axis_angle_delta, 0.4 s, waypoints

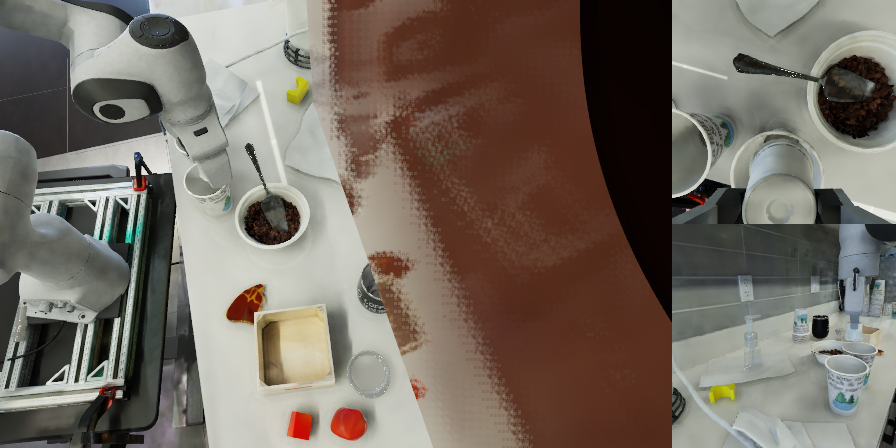R 288 140 178, -5 1 -100, 44 -90 -3, 37. Camera 494 -353 844, 4 45 -89, 100 -8 0

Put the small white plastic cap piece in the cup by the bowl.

position: -1.5 0.0 0.6; rotation: -0.05 -0.94 -0.34 3.1; gripper: 3.5
